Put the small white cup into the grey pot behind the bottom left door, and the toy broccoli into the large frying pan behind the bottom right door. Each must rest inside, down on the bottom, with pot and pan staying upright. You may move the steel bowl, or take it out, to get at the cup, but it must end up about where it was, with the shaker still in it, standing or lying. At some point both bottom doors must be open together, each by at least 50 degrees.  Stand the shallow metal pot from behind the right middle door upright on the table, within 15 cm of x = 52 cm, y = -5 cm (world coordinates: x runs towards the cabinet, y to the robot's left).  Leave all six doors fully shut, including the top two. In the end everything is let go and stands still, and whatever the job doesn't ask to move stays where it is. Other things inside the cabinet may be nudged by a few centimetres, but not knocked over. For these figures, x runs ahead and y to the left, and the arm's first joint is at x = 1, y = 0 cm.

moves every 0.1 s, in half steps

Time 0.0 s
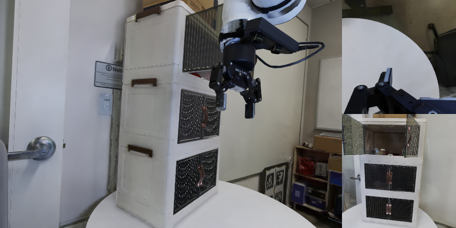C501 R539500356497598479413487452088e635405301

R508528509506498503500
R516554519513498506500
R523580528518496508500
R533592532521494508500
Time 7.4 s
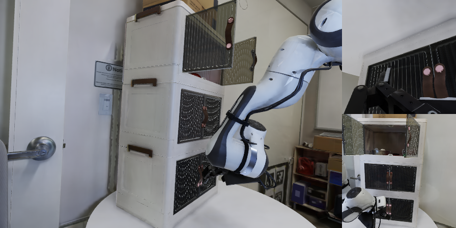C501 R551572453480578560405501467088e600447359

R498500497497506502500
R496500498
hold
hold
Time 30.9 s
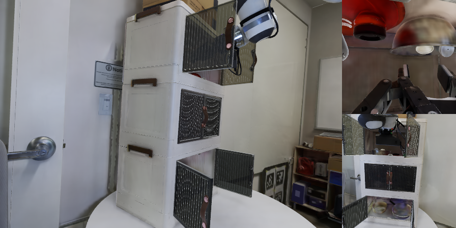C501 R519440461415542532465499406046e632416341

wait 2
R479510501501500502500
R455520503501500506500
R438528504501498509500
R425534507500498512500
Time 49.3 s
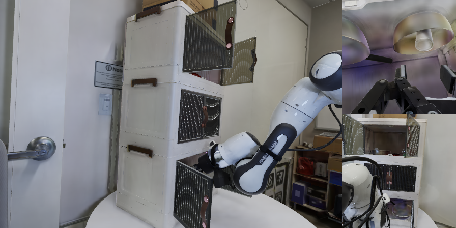C501 R518568453431560539442486419052e622469378

R606434416497492476500
R598420426494504474507
R599400435490516471507
R600382446485528467511
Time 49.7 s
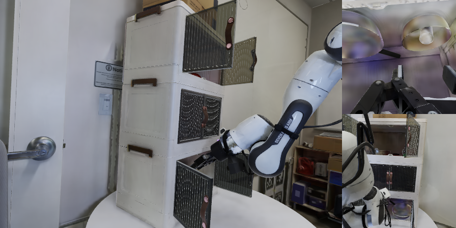C501 R530556450438567541438490422060e626448371

R597372448481534465506
R594366447480536466515
R591368446481536467510
R583372449484532472508
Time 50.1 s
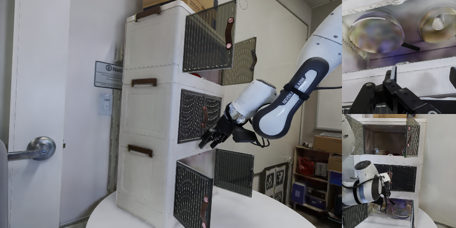C501 R541532451457577548422495437075e630426355

R577378453487526478500
R561380457491518484500
R548380463495512487500
R535380468502502492500
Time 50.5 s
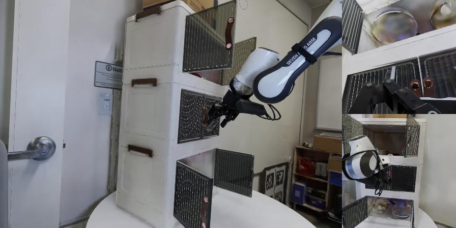C501 R549509451467579551414496450075e635415339

R524378474506498494500
R519378477509494495500
R517380481511494496500
R514378485511492496500
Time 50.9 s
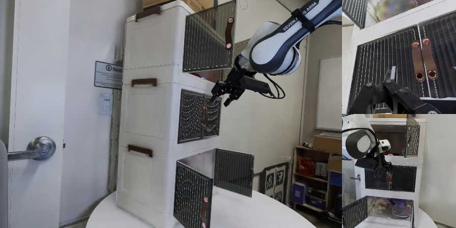C501 R551487452465575557412495452075e635409326

R512376488513492495500
R506372499514492496500
R501368506514494496500
R487386538516494500500
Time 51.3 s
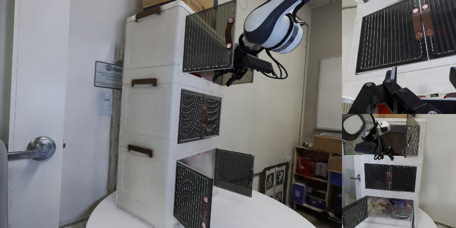C501 R551464454464568563412497453075e630407316

R478406569515494503500
R471444589511494507500
R464476600507492512500e557530636
R458494602505490516500e547540642
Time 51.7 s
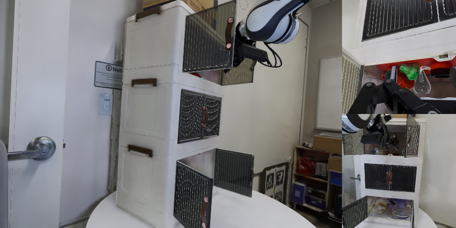C501 R550451464465562570411500455075e633408322

R455506582501490513500
R450512569502490511500
R450510557502490508500
R453506551504492507500
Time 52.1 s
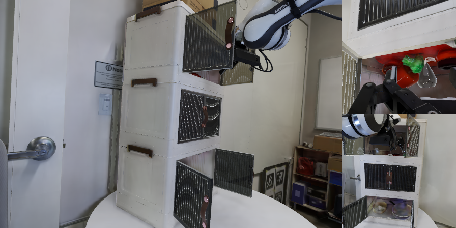C501 R547450474461558571411496455075e636412334

R459506545503492505500
R465510539503492505500
R469512534502492503500
R472514531502492503500
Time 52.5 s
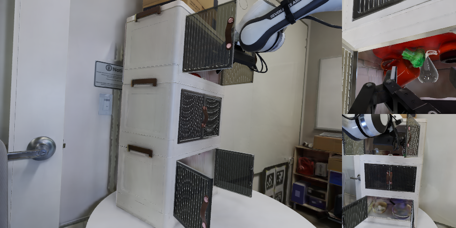C501 R545448479460556572411494455075e635414339

R472516528502492503500
R474516527501492502500
R474518527501492502500
R475518521501492502500
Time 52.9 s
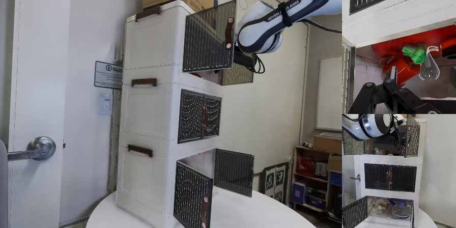C501 R543447482459555573411494454075e635416342

R479522515500492500500
R481522511500492500500
R482522508502494499500
R483522507501494497500
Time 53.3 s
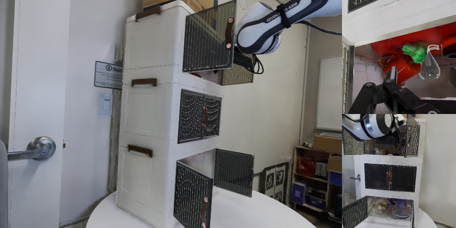C501 R543447483458554573411493454075e635417343

R482522506499494498500
R484520505500494500500
R490514506
R495506503
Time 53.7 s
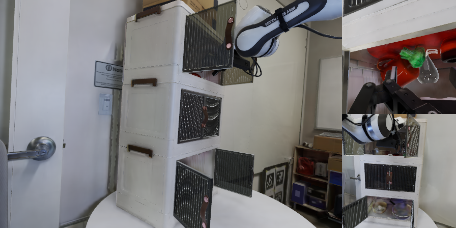C501 R541450483457555572412493453075e635418345

hold
R499496498
R501496497
R503498498
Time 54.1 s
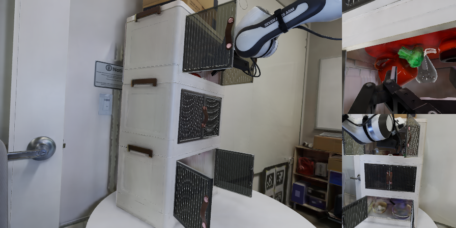C501 R540450484456554572413493452075e635418346

R506500499
R506502499
R505502497
R502502496
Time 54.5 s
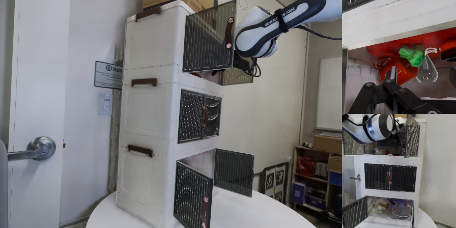C501 R541450484456554572413494452075e635418346

R502502496
R502502496
R502504496
R502504496
R489516520496506500500
R477530544493512504500
R475528545493512504500
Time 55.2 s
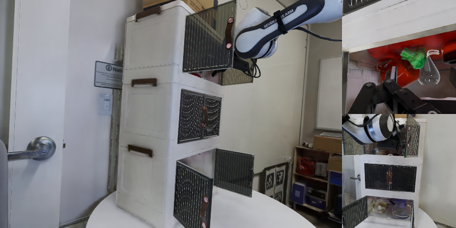C501 R540452485458555572412493453075e634419347

R464530561490514506500
R457532572488516507500
R457530576488514507500
R455530578489512504500
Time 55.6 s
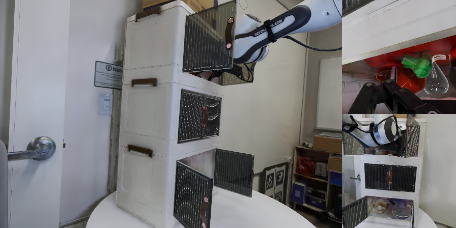C501 R536457492460558571410489458075e630425354

R458528574490510503500
R462524569490510503500
R468518556492508502500
R472516547496508500500
